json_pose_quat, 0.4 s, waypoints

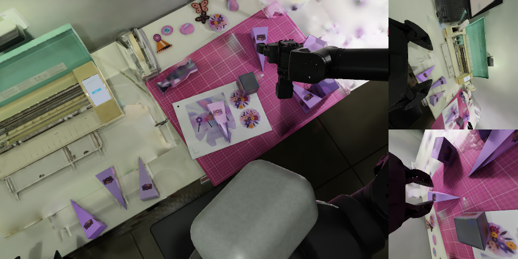R 499 -438 81, 54 -25 -81, 43 90 0, 45. L 259 458 240, 74 -29 -61, -37 -93 -1, 92. Camera 170 49 1140, 18 -10 -98, -50 -87 0
{"right": {"position": [0.499, -0.438, 0.081], "rotation": [0.304, 0.207, 0.927, -0.067], "gripper": 0.045}, "left": {"position": [0.259, 0.458, 0.240], "rotation": [0.080, 0.881, -0.168, 0.435], "gripper": 0.092}}

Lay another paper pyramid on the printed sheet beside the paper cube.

{"right": {"position": [0.508, -0.426, 0.087], "rotation": [0.304, 0.204, 0.928, -0.067], "gripper": 0.046}}
